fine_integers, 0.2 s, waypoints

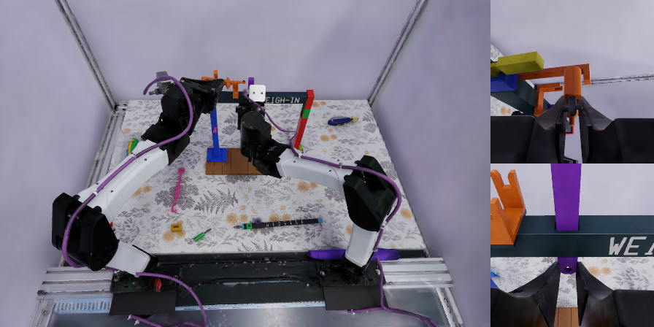R 431 -7 289, 100 -3 1, -3 -100 -1, 18. L 424 86 387, 97 -25 -5, 0 -20 98, 12. Camera -199 42 899, 57 -4 -82, -3 -100 2
43145,-676,28856,22037,-428,22242,1789,42411,8568,38678,14835,9389,11437,1218

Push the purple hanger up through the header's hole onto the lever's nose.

42991,-457,28791,22050,-351,22243,1,42880,8388,38195,14895,9342,11377,0
